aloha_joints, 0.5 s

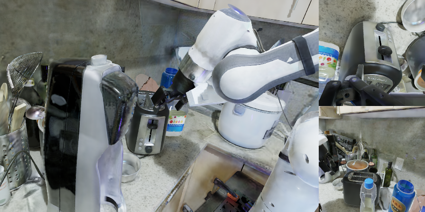R joints 6 -43 5 -170 -11 152 31, 391 55 235, 43 -6 -90, 22 97 4, 87. Camera 32 528 514, 58 -70 -41, -71 -68 16
[0.110, -0.747, 0.087, -2.965, -0.191, 2.652, 0.541, 0.99]

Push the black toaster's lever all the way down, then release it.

done
